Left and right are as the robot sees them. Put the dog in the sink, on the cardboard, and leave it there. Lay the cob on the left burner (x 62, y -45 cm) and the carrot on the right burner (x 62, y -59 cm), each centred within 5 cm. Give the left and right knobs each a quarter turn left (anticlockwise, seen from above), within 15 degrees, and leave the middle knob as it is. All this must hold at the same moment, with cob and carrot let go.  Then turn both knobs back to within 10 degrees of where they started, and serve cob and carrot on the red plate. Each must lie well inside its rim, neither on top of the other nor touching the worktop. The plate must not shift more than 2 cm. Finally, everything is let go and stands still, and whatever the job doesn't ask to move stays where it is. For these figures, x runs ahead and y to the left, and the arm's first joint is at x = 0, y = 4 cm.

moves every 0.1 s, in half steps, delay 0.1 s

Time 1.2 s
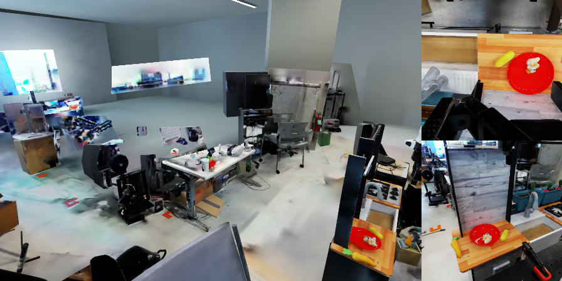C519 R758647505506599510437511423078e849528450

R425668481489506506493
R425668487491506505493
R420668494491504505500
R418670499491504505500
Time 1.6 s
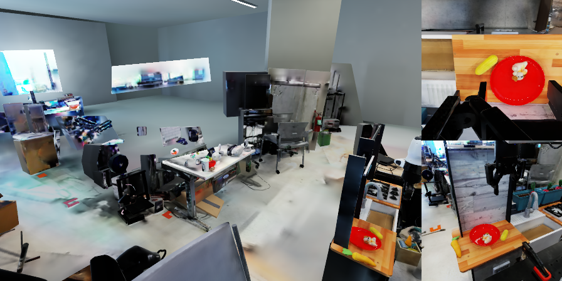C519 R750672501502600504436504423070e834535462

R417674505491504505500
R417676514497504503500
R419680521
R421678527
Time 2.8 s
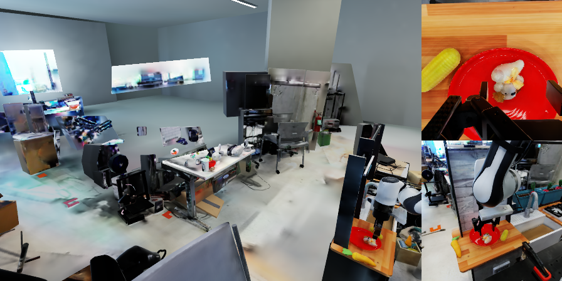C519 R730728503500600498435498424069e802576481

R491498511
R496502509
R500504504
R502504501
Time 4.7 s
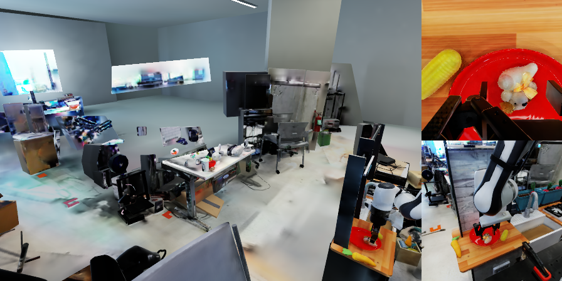C519 R730739505503600499434501425069e799585482

R482532505501498507500
R484518506501498507500
R484512506
R487508505
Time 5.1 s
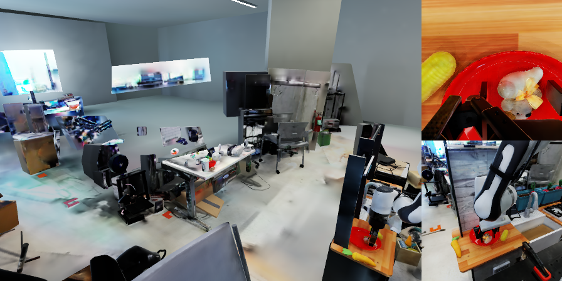C519 R730743505502600499434501425069e798589482

R489506504
R490506502500498504460
R490506502500498504460
R492506503500498504460
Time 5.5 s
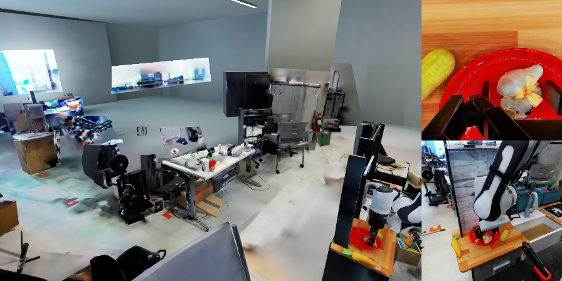C519 R729743506502600499434500425060e798590482

R495504502501498503460
R497502501501498503460
R499500502500498500460
R500500500500498500460
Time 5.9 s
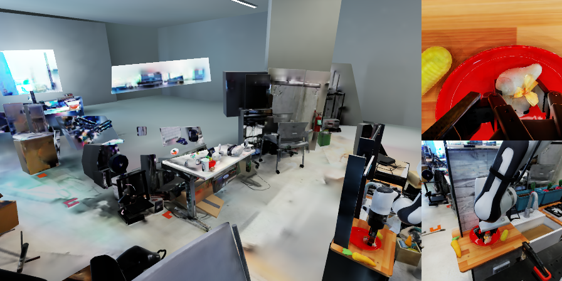C519 R728744506500600500434500425040e798591483

R502498501500500500460
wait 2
R501472498
R501446498
R506402501
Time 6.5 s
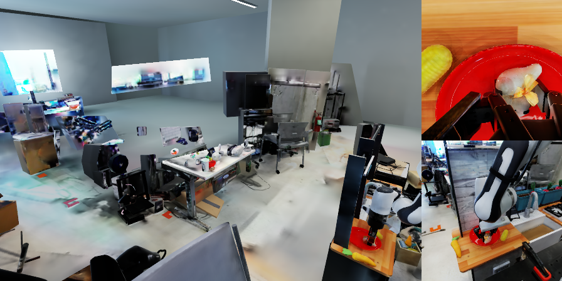C519 R728744506500600500435500424040e798590482

R515364500
R570368519
R626386537496500494490
R675426554494502493490
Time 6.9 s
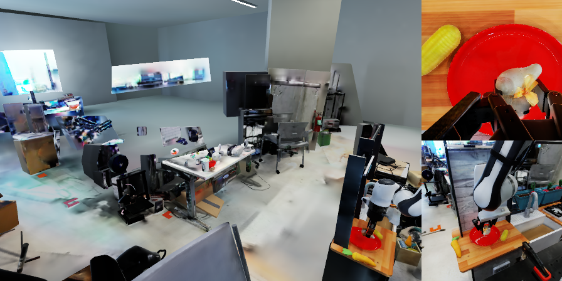C519 R727731510497600502435500424040e801581483

R699458564493502495490
R701478565494500498490
R695486563
R685486561
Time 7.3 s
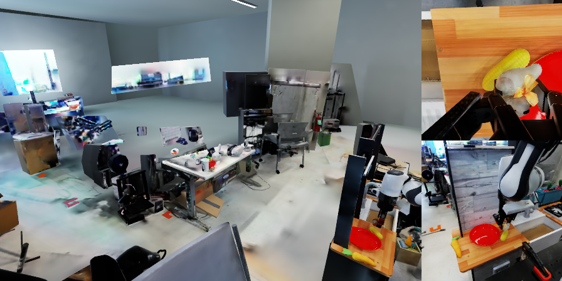C519 R752727524500600501434501425040e812571490

R679482560
R669478569
R661476576
R648472592
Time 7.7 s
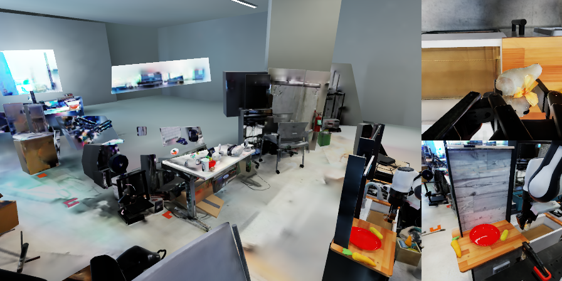C519 R775728535500600500434500425040e821568497

R638472603
R621470618
R606472627
R585486637
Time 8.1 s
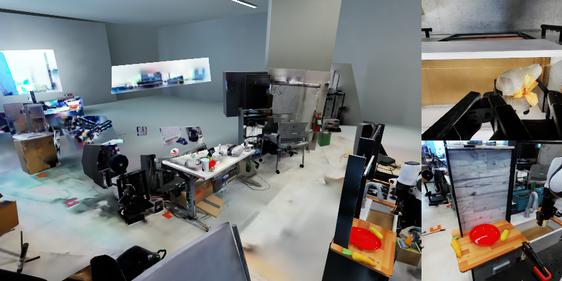C519 R799726555500600501434501425040e836567506

R571502644
R541564618
R514620589493500501490
R490666552493500501490
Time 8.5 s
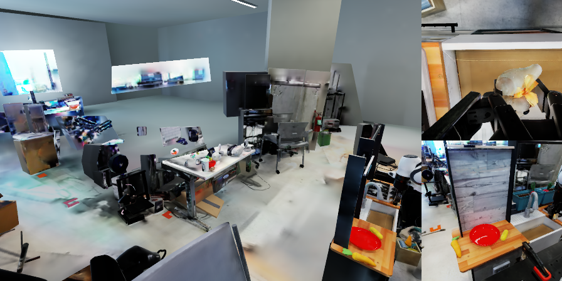C519 R812725574501600503435502424040e846570511

R476690531493500501490
R476676525
R477654527
R483614530
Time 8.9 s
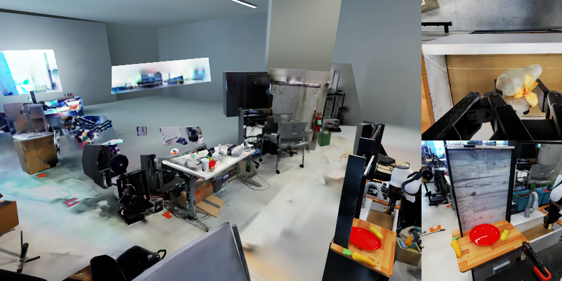C519 R811751579500600499435500424040e845594518

R485582530
R489552526
R490534522
R494518515
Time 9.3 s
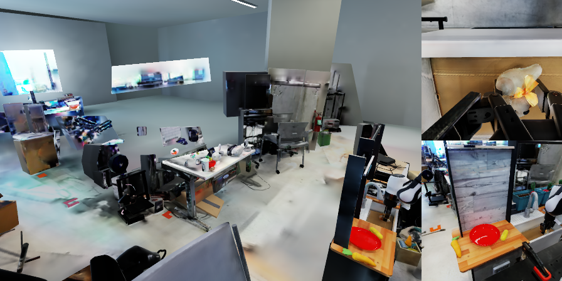C519 R810764582500600500435500424040e843609519

R496508509
R498502504
hold
hold
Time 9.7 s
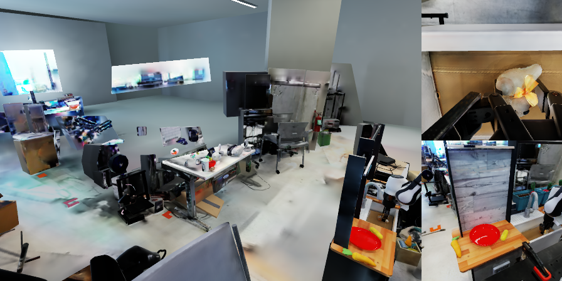C519 R809766583500600501435501424040e843612519

hold
hold
hold
hold
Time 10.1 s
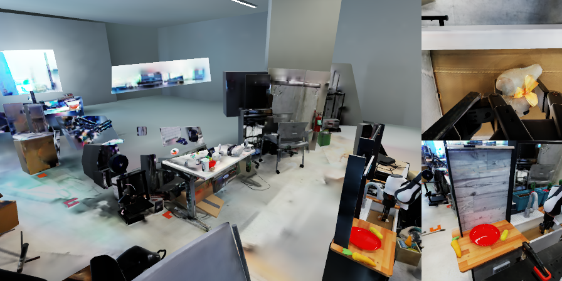C519 R809765583501600500435500424040e843612519

hold
hold
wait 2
R497500501499502502526
R499500502499502502526
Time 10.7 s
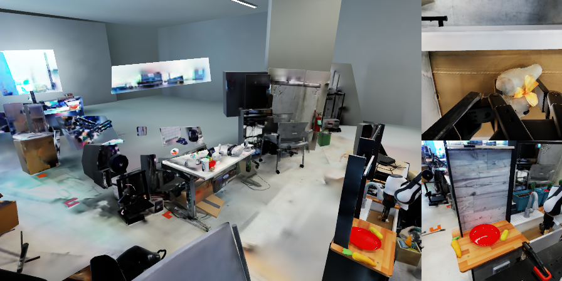C519 R809765583500600499435500424040e843612519

R500500500500500500526
R502500501500500500518
R502500501500500500509
hold
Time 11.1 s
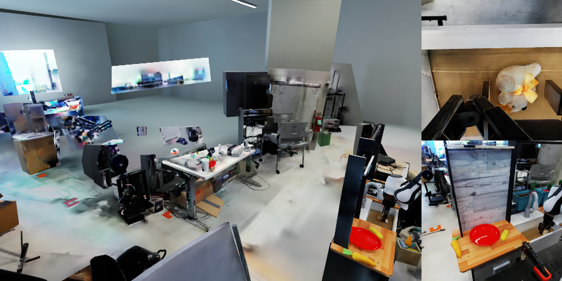C519 R809765583500600499434500424065e843611519

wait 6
R502468496
R504438491
R509384484
R516336474
R519300460
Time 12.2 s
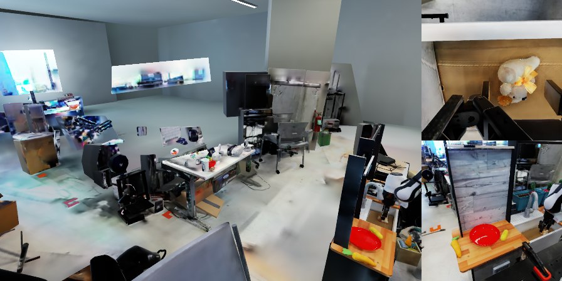C519 R808760585499600500434500425065e844606519

R524282445
R511300400499512497500
R497324361501524498500
R471376320504544502494
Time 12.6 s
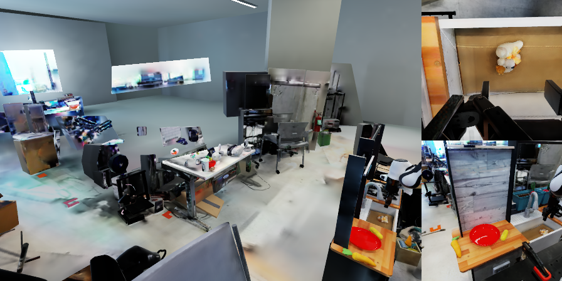C519 R807734583498600501434500425065e845584516

R450416299507556503494
R430444300512566503493
R418458312514570504500
R398460343516572503494
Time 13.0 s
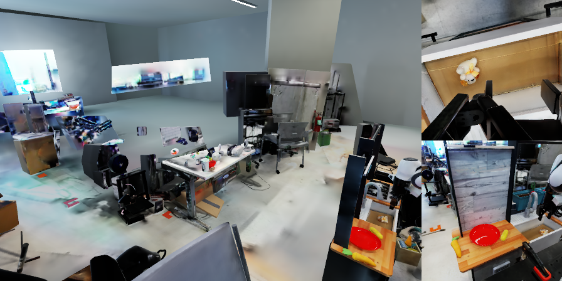C519 R796724559497600503418500443057e836567505

R384458369515572505500
R368462402517572505494
R357468427519572506500
R361494444517564505500
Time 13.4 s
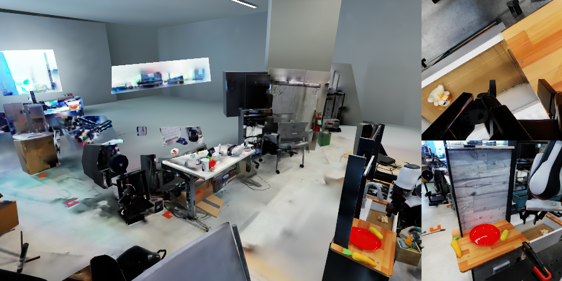C519 R775722538499600509404501472050e816564489

R360522455515554506500
R392548468510538502500
R423568482506524501500
R462554503507516499500
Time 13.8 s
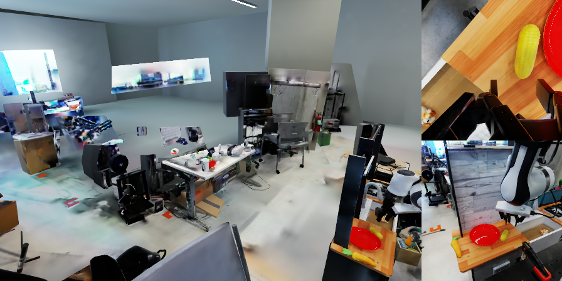C519 R754724527498599515400499493049e803568475

R488534517504512500500
R500510524504510500500
R504494521504510500500
R504488517504510502500
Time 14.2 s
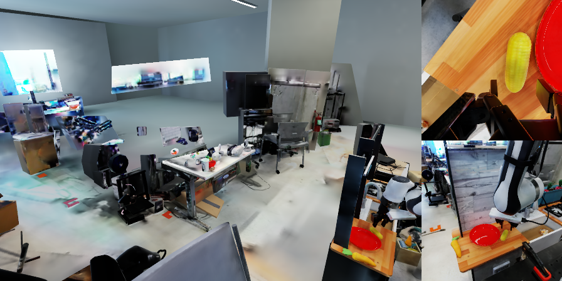C519 R751731526499599515400500495049e799575474

R503488512504510502500
R504490506502508501500
R504492502
R501492498
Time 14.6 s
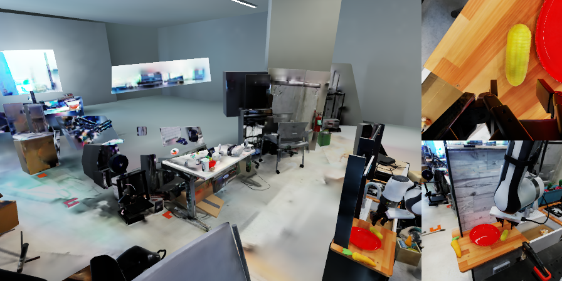C519 R751730529499599517400500498049e799575474

R502494496
R502494496
R503494497
R503496497
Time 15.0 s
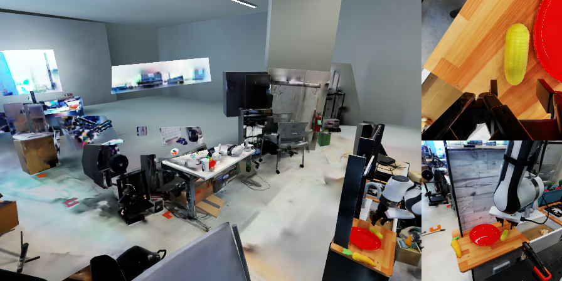C519 R750730529499599517400499499049e798575473

R505496498
R506498496
R506498496
R506500496
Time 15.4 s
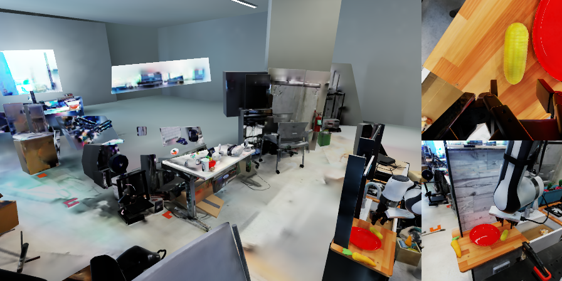C519 R750730529499599517400499499049e798575473

R503500497
hold
hold
hold
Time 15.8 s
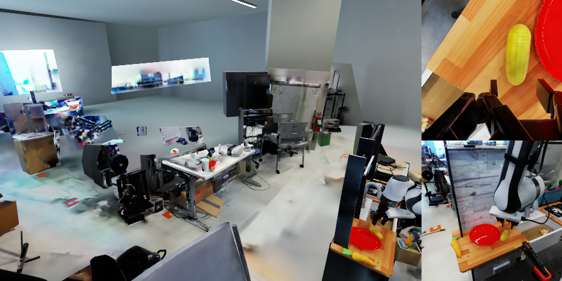C519 R751730528500599517400500500049e798575473

hold
R496520500
R494538499
R493554501
R491568505
R486570512
R481568518
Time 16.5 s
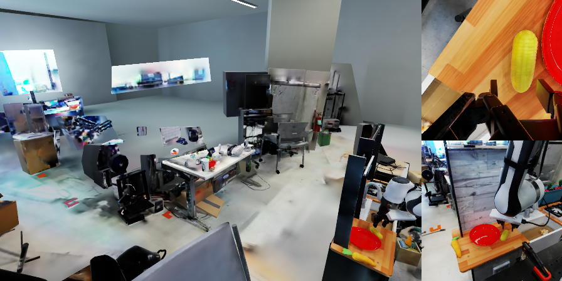C519 R753733527501599516400501499049e798577474

R479560519
R476554520502502505500
R477548518504502506500
R477542518503502508500
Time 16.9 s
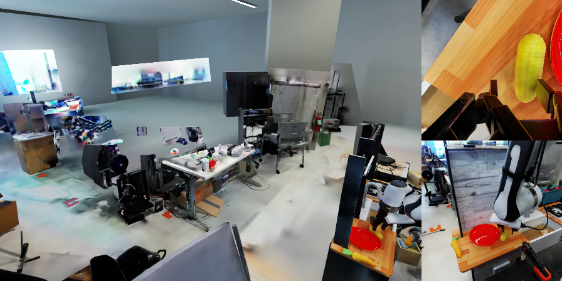C519 R753739527503599516400503499049e796582474

R479538517503502508500
R480534515501502507500
R481532514502502505486
R481530514501502507486
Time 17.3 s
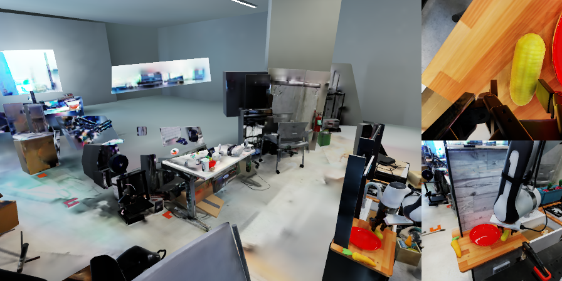C519 R753741528502599516400503499049e795584475

R482528512502502505489
R482526512502502505500
R482524512502502505500
R482524512502502505500
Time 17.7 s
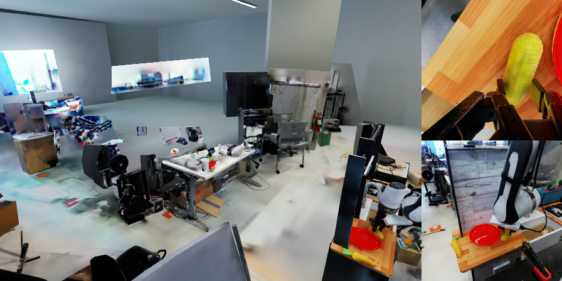C519 R752742528502599516400502499034e795584475

R484522511502502505465
R485522509502502505465
R490516509502500505469
R494510504501500503479
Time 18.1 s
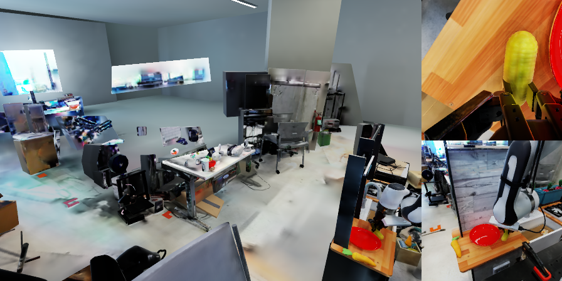C519 R751743529501599517400501500021e795586475

R497510501499500502479
R501510498499500502479
R501510498
R501510498
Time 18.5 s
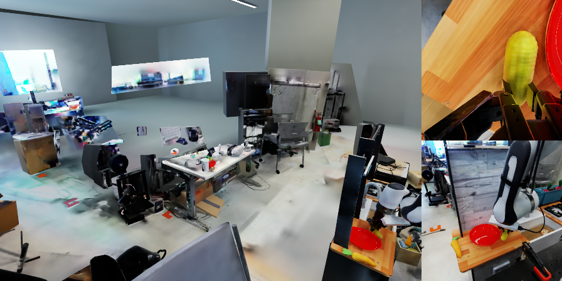C519 R750743530500599517400500500021e795587476

R502510496
R503510497
R503510497
R503510497
R514500497
R524490500
R530468496
R538446493
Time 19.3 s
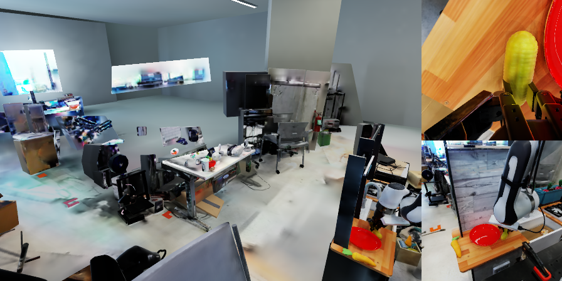C519 R750743531499598517400499501021e795587476

R542402488
R542360483
R579352508497478497490
R621360526496462494490
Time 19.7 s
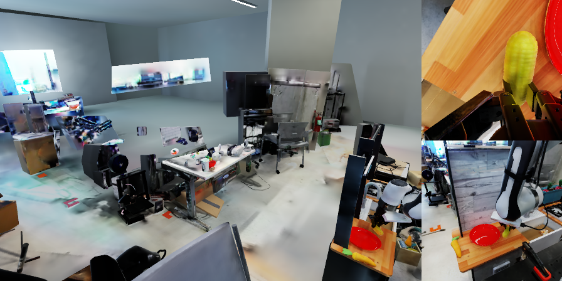C519 R752736532498598518400497502021e798581478

R666396550492444492490
R688428564492436494490
R687450572493434497490
R676460576496436498490
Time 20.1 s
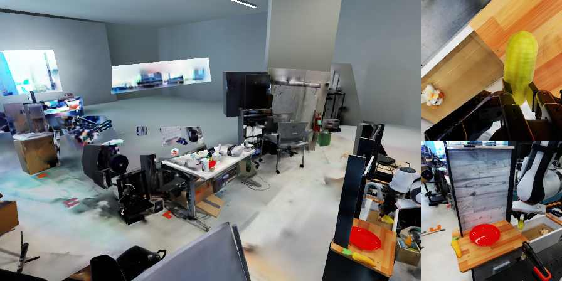C519 R771724543496599516402500479021e812568487

R657464581499446502490
R642466585505454504490
R624466597507462505490
R610468609508464506490
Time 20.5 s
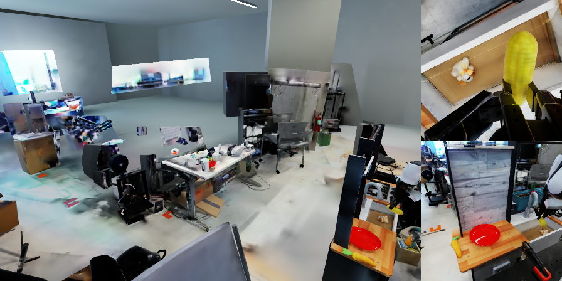C519 R796723560492599515409499458021e832566502

R589470628508466506490
R574474646509466504490
R561482657507466503490
R552488662507466503490
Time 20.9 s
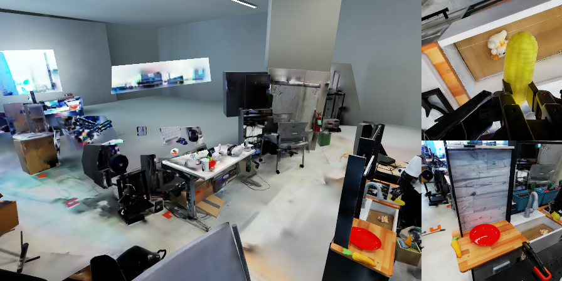C519 R811718581485597519415498447021e851568510

R541492668507466503490
R537494671507466503490
R532496673507466503490
R528498676507466503490
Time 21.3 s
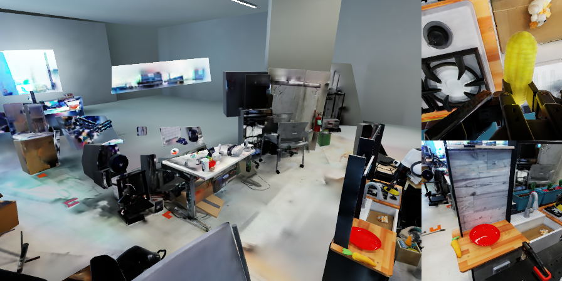C519 R819715603480596521421497438021e865575516

R523522669508468501490
R517544662508470501490
R498580621504478500490
R483606584502484501490
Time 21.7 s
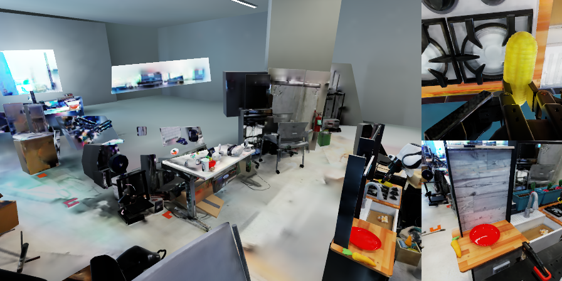C519 R826715630475594523430499429021e872594521

R471602551501488498490
R465586531501488498490
R463556519502488496490
R468532514502488496490
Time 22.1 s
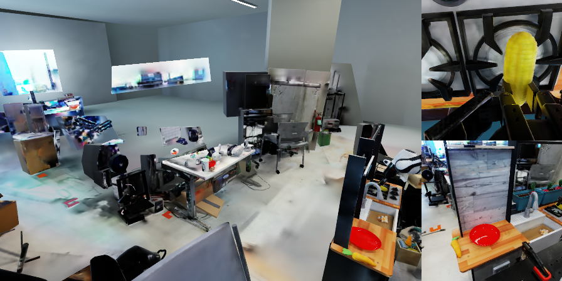C519 R827730637473594523431498428021e869614522

R472510510500488496490
R475500507500488496490
R476498500500488496490
R476498496500488496490
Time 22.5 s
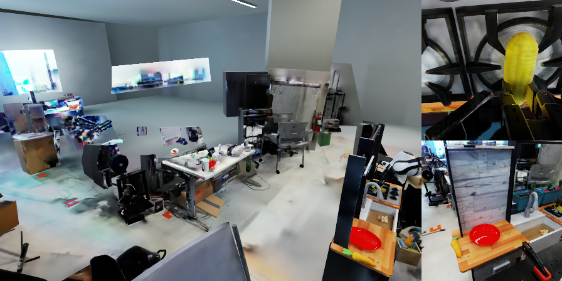C519 R826733639473593524431498428021e866621521

R473498493498488495490
R473498493498488495490
R475496493498490495490
R484496497500492496490
